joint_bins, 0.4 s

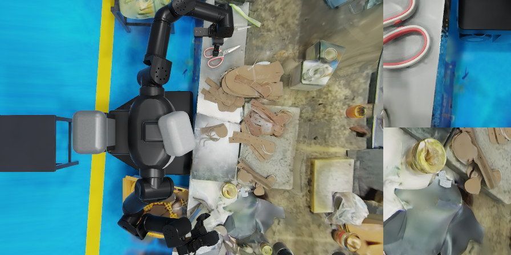R joints 27 -25 -46 -147 32 71 96, 270 -450 255, 53 19 -83, 38 -92 3, 92. L joints -60 79 -82 -85 -76 -67 -12, 286 479 58, -10 -8 -99, 1 100 -8, 92. Camera 158 -13 2000, 0 2 -100, 100 -1 0

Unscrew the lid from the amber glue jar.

121 122 143 132 127 122 124 255 128 128 128 128 128 128 128 255
